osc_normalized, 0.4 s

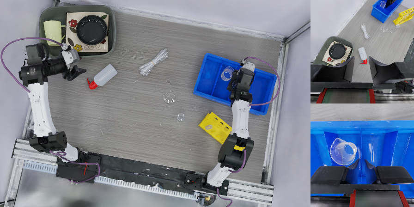R 487 -352 48, 54 -8 -84, -15 -99 0, 17. L 399 313 293, 48 -73 -49, -83 -56 2, 48. Camera 147 -22 1526, 12 1 -99, 18 -98 1

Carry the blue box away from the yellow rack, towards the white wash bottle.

[0.000, 0.000, 0.000, 0.000, 0.000, 0.000, 0.64, 0.000, 0.000, 0.000, 0.000, 0.000, 0.000, -0.12]
